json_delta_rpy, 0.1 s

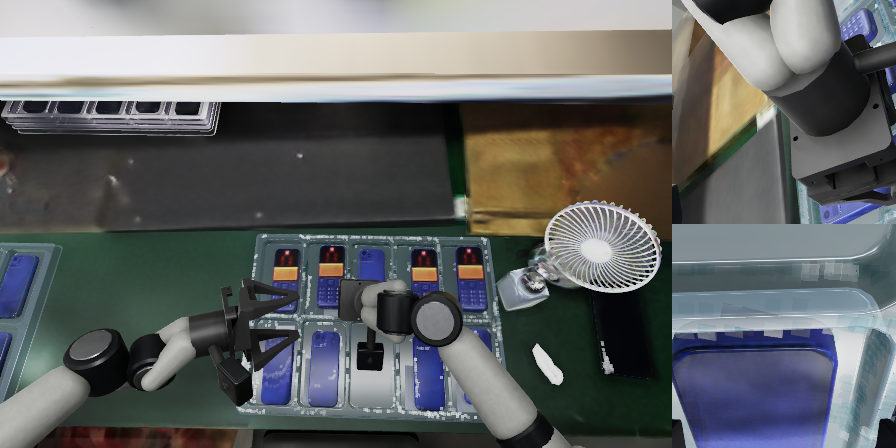R 475 -57 40, 33 2 -94, 2 100 3, 62. L 406 60 199, 27 -93 -27, -61 6 -79, 71. Camera 305 -25 772, 39 4 -92, 2 -100 -3

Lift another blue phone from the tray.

{"right": {"position": {"x": -3.7, "y": -0.7, "z": 11.4}, "rotation": {"roll": 6.1, "pitch": 2.3, "yaw": -1.9}}, "left": {"position": {"x": 11.3, "y": -4.8, "z": -10.6}, "rotation": {"roll": 7.0, "pitch": -2.2, "yaw": -2.8}, "grip": 0.80}}
